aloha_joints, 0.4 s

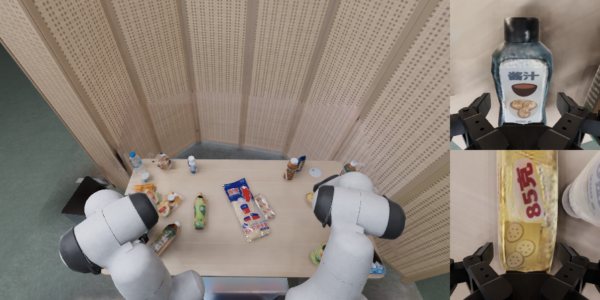R joints -2 26 -23 -136 47 158 -136, 444 -488 23, 13 6 -99, 41 -91 -1, 85. L joints 31 14 10 -151 20 160 3, 291 521 26, -16 8 -98, -45 -90 0, 85. Camera -62 63 1157, 65 2 -76, 2 -100 0
[0.545, 0.239, 0.170, -2.644, 0.356, 2.788, 0.049, 1.00, -0.043, 0.446, -0.399, -2.367, 0.815, 2.763, -2.365, 1.00]

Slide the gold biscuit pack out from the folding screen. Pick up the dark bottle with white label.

[0.545, 0.247, 0.171, -2.639, 0.358, 2.792, 0.048, 0.95, -0.046, 0.447, -0.392, -2.366, 0.820, 2.769, -2.368, 0.98]
